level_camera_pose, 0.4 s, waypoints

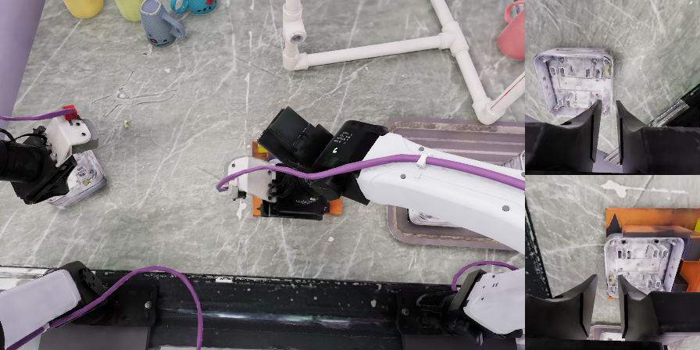R 43 639 173, -36 93 -1, -2 0 100, 30. L -366 620 209, 29 93 22, 56 2 -82, 21. Camera 706, -2 94 34, 100 2 0
R511660293464593499498500600030 L409655302529593522556502418021

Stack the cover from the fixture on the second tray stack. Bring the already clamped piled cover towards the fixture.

R510660293464593499498500600030 L409656302530593522557501418020
